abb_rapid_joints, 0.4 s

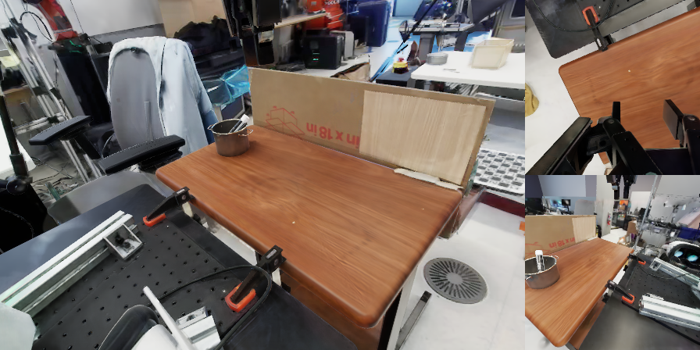R joints -7 -13 7 -138 -10 120 24, 439 -36 280, -8 -15 -99, 33 93 -17, 46. Camera 168 -351 356, 53 66 -54, 73 -67 -11
MoveAbsJ [-7.5,-12.9,7.2,-137.8,-9.6,120.5,23.9], vmax, fine, tool0;
g_MoveTo 46.1;

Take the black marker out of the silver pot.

MoveAbsJ [-2.5,3.0,13.7,-126.8,-6.2,126.1,43.2], vmax, fine, tool0;
g_MoveTo 46.4;
